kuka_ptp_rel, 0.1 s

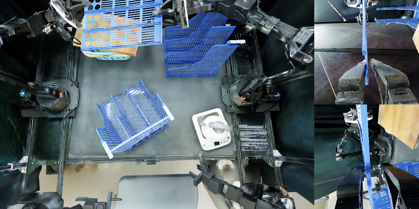R joints -45 -9 20 79 41 1, 211 -37 339, 4 96 -27, -1 -27 -96, 27. L joints 84 -2 43 -106 86 -138, 303 224 300, 11 -98 17, 2 -17 -98, 2. Camera -231 -23 862, 22 -1 -98, -3 -100 1

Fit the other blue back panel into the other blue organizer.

R: PTP_REL {A1 -0.08, A2 0.12, A3 -0.05, A4 0.23, A5 0.22, A6 -0.43}
R: GRIP(21.7)
L: GRIP(0.0)
